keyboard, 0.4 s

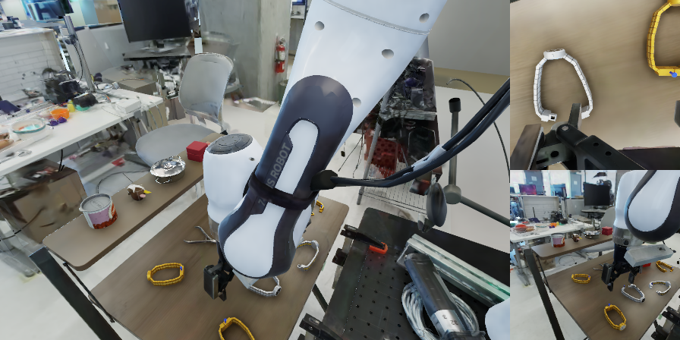R -34 544 366, 2 100 -1, -71 1 -70, 89. Camera 611, 0 56 83, 100 0 0

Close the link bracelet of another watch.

> d16 f3 w41 q2 x1
